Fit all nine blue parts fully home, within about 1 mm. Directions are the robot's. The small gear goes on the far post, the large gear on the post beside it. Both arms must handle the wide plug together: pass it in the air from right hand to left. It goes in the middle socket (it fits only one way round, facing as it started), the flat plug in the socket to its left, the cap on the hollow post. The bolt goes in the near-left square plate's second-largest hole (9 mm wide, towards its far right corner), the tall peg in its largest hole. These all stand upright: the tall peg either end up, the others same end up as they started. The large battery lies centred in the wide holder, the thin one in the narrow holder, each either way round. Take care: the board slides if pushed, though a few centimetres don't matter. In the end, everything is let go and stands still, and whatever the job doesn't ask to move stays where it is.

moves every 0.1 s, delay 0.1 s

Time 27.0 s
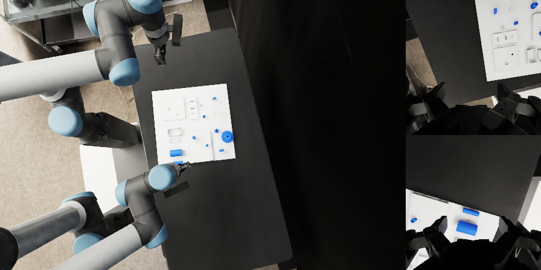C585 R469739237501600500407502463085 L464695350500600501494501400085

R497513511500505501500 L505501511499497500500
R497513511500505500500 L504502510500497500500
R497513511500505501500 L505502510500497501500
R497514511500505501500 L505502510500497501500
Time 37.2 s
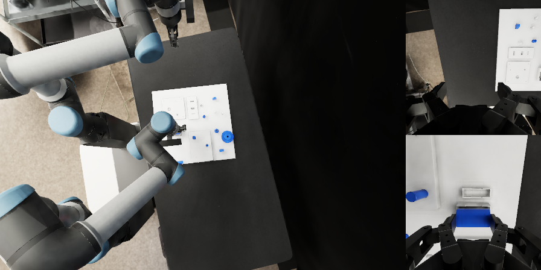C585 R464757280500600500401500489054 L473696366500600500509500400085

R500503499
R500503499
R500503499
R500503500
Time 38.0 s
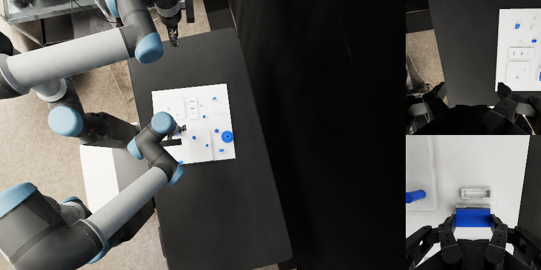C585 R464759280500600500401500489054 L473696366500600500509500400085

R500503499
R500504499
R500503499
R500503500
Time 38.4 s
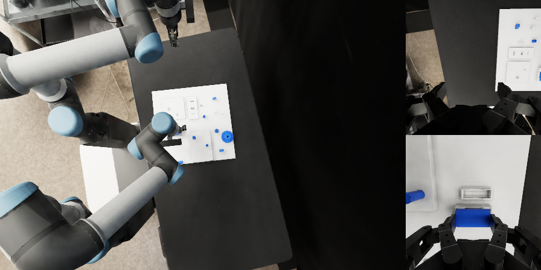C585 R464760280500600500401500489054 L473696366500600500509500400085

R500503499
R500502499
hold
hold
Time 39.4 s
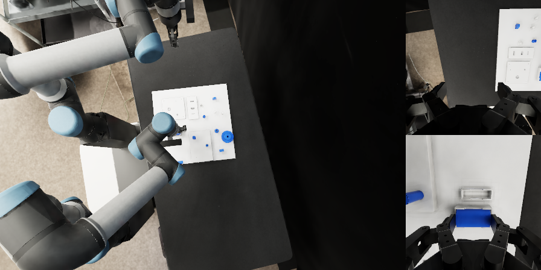C585 R464760280500600500401500489065 L473696366500600500509500400085

R500494500
R500487500
R500483500
R501482501
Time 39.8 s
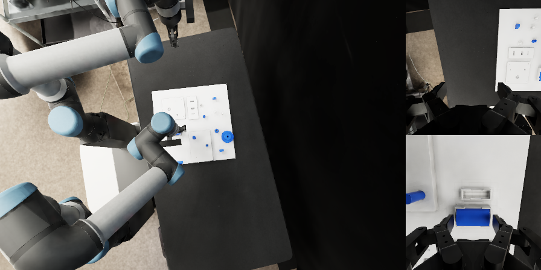C585 R464758280500600499401500489064 L473696366500600500509500400085

R501488501
R501493501
R501497501
R501497501
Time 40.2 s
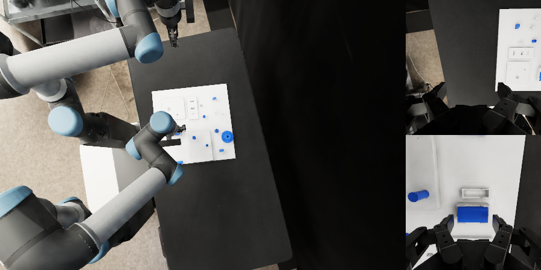C585 R464755280500600499401500489064 L473696366500600500509500400085

R501497501
R501498501
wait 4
R504502488
R511507460
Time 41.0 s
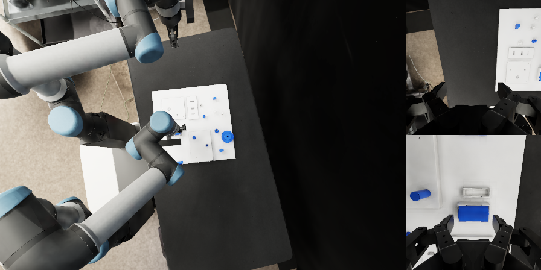C585 R464755280501600500401501489064 L473696366500600500509500400085

R517513425
R514517405
R506517409
R500512436
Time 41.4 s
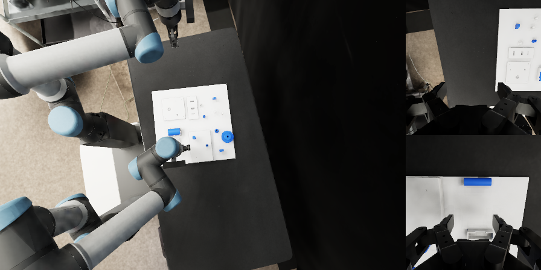C585 R469760250501600500401501489064 L473696366500600500509500400085

R499506470
R499502492
hold
R499501499
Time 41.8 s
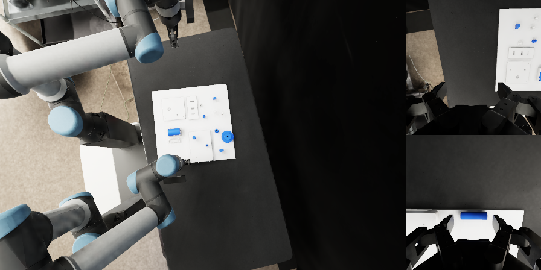C585 R468761243501600500401501489064 L473696366500600500509500400085

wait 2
R500503500
R500506500
R500507500
R499505499
R499503499
R499502499
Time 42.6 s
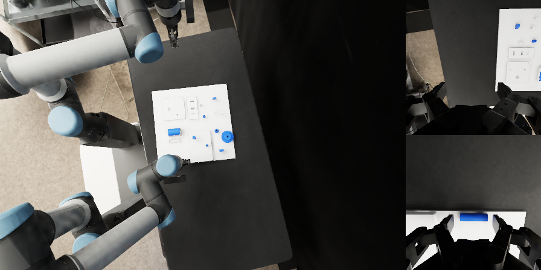C585 R468763242501600500401501489064 L473696366500600500509500400085

hold
hold
R500501500500500501490
R500501500500500501490
R500501500500500500486
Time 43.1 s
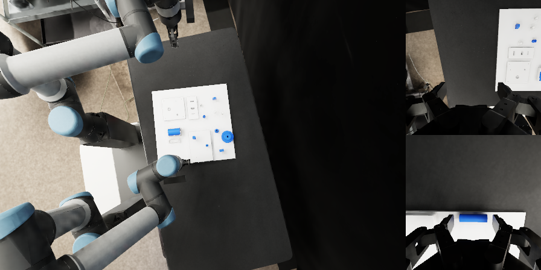C585 R468763242500600500401500489055 L473696366500600500509500400085

R500500500500500500495
R500500500500500500493
hold
R500499501500500500494
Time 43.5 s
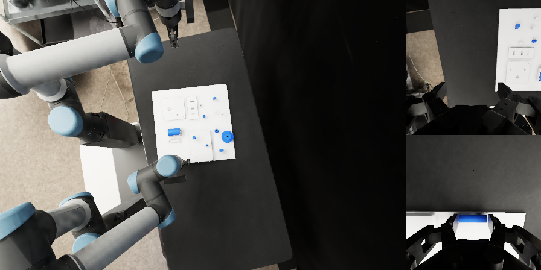C585 R468763242500600500401500489048 L473696366500600500509500400085

hold
R500499500500500500460
R500499500500500500460
R500499500500500500460
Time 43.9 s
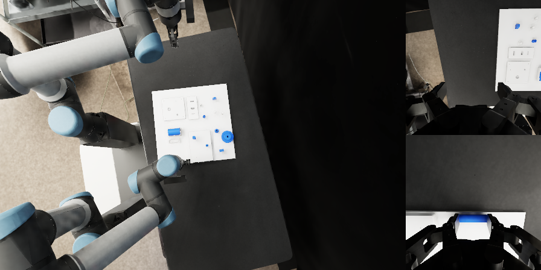C585 R468763242500600500401500489046 L473696366500600500509500400085

R500499500500500500460
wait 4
R500496500
R500492500
R500486500
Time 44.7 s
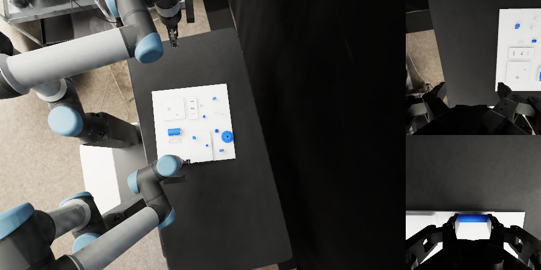C585 R468762242500600500401500489046 L473696366500600500509500400085

R501483501
R501487501
R501494501
hold
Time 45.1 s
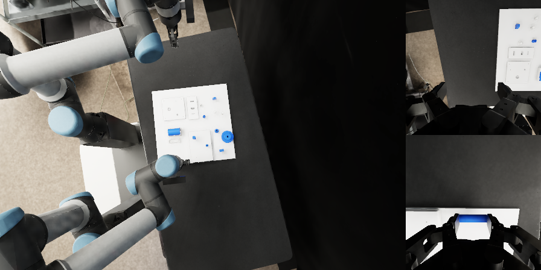C585 R468758242500600500401500489046 L473696366500600500509500400085

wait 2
R500500516
R495501553
R486503587
R481504583
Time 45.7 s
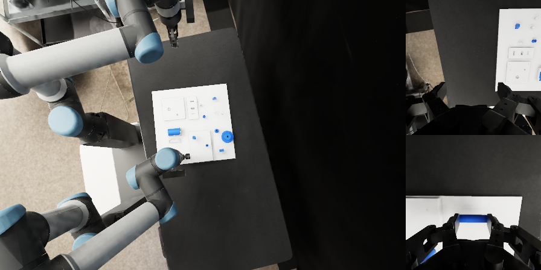C585 R467758258500600500401500489046 L473696366500600500509500400085

R486504544
R495502512
R500502499
hold
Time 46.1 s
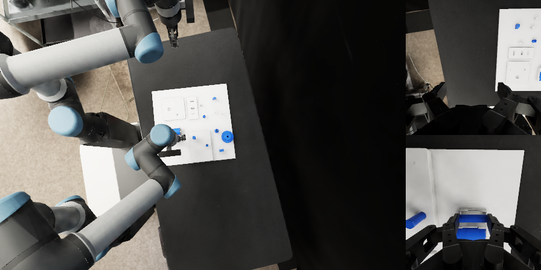C585 R463759269500600500401500489046 L473696366500600500509500400085

R500502499
R499502499
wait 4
R500502500
R500502500
hold
R500501500
R500502500
R500503500
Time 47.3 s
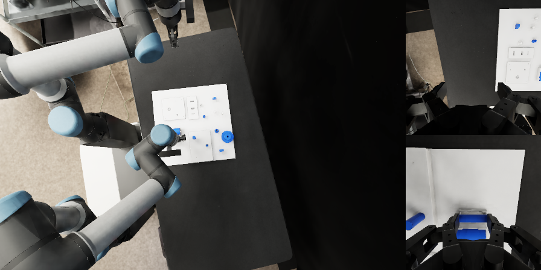C585 R463759270500600500401500489046 L473696366500600500509500400085

R500502500
R500502500
hold
R500502500
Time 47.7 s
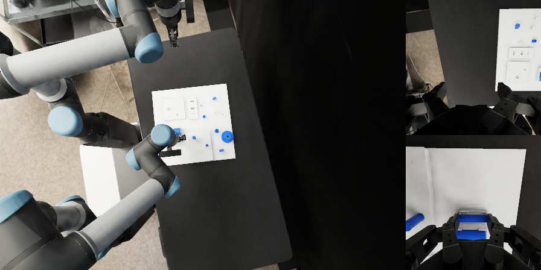C585 R463760269500600500401500489046 L473696366500600500509500400085

hold
R500502500
R500502500
R500503500
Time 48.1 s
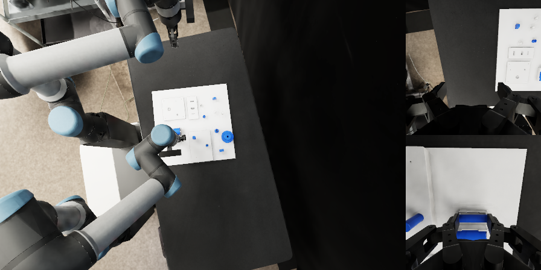C585 R463761269500600500401500489046 L473696366500600500509500400085

R500502500
R500502500
R500502500
R500503500
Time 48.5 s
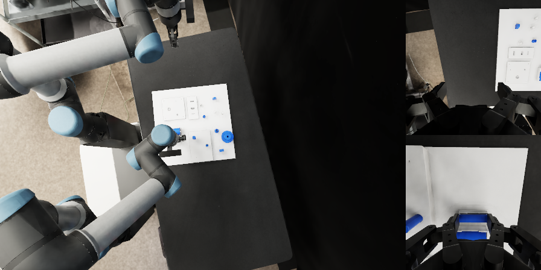C585 R463761270500600500401500489046 L473696366500600500509500400085

R500503500
R500503500
hold
hold
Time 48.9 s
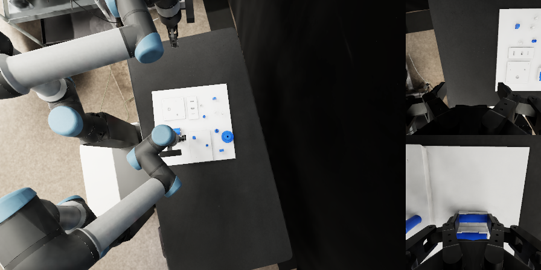C585 R463762270500600500401500489046 L473696366500600500509500400085

hold
hold
R500499500500501500514
R500499500500501500511
R500499500500500500511
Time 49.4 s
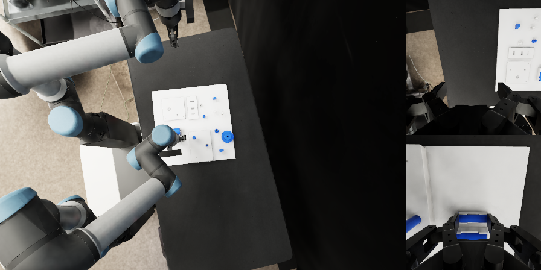C585 R463762269500600500401500490049 L473696366500600500509500400085

R500499500500500500507
R500495500
R500492500
R501476501500500499471
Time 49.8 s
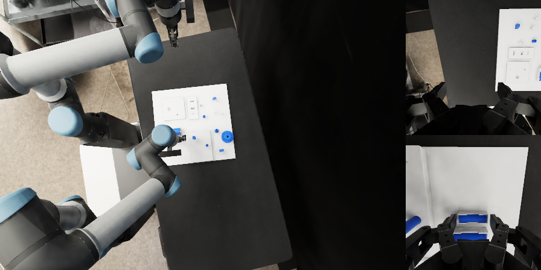C585 R463761269500600499401500490056 L473696366500600500509500400085

R501463501500500499471
R501468501501500499472
R501485501501500500488
R501498501
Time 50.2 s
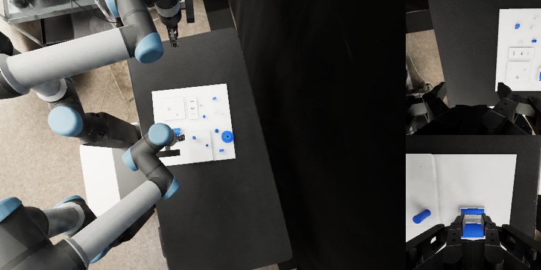C585 R463752269500600500401500490028 L473696366500600500509500400085

R501498501
hold
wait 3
R502499501500498500500
R505499502500495500500
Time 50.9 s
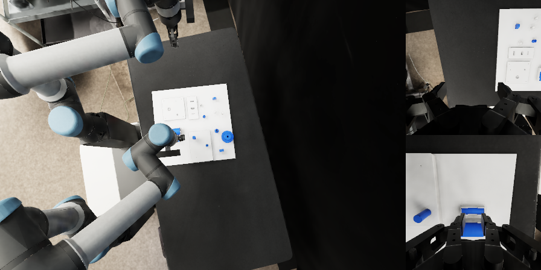C585 R463752269500600500401500490028 L473696366500600500509500400085

R510499502500490500500
R515500503500485500500
R520500503500480500500
R523500504500477500500
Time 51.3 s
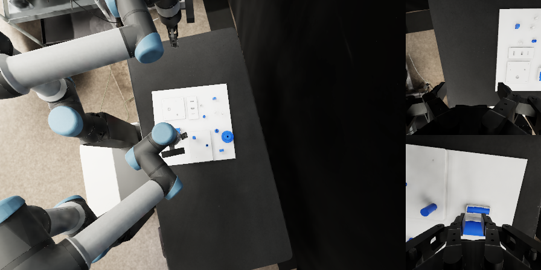C585 R468751271500600500404500473028 L473696366500600500509500400085

R526500504499475500500
R527501504499474500500
R527501503500473500500
R526502502500474501500
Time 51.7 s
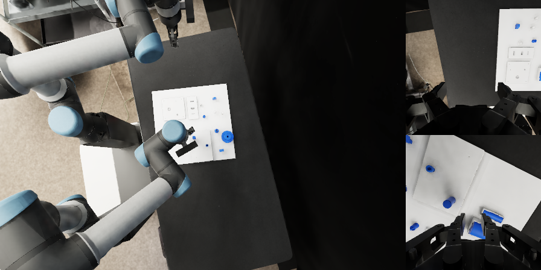C585 R478751272501600500418501443028 L473696366500600500509500400085

R525502502500475501500
R523502501499478501500
R519502501500481500500
R514502500500486500500
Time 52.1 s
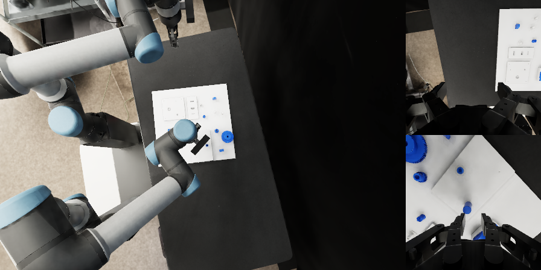C585 R486751273500600500438500422028 L473696366500600500509500400085

R509503500500491500500
R504502500500496500500
R501502500
R500502499
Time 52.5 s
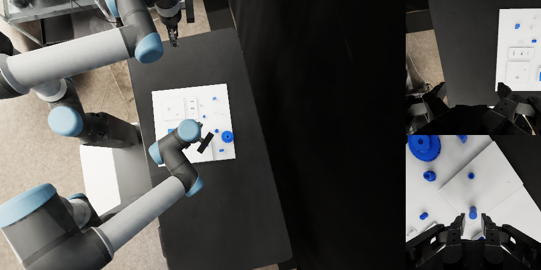C585 R488751273501600501444501417028 L473696366500600500509500400085

R500502499
R500502499
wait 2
R500508500
R500520500
R500525500
R500517500
